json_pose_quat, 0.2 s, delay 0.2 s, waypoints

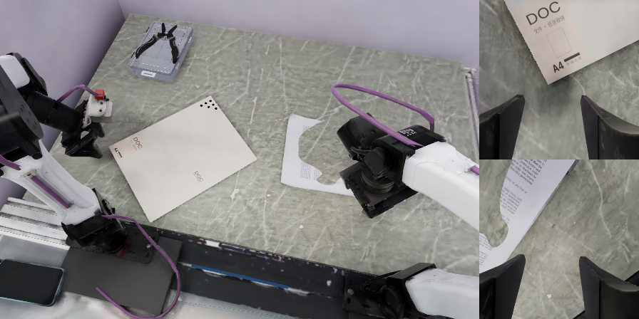R 194 -213 78, 27 -29 -92, -79 -61 -4, 59. L 212 420 50, 19 -54 -82, -94 -34 1, 60. Camera -107 -7 717, 46 10 -88, 21 -98 0
{"right": {"position": [0.194, -0.213, 0.078], "rotation": [0.074, 0.876, -0.437, 0.189], "gripper": 0.059}, "left": {"position": [0.212, 0.420, 0.050], "rotation": [0.179, 0.783, -0.544, 0.244], "gripper": 0.060}}

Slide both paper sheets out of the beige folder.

{"right": {"position": [0.217, -0.217, 0.062], "rotation": [0.042, 0.801, -0.589, 0.094], "gripper": 0.046}, "left": {"position": [0.213, 0.419, 0.051], "rotation": [0.180, 0.783, -0.543, 0.243]}}
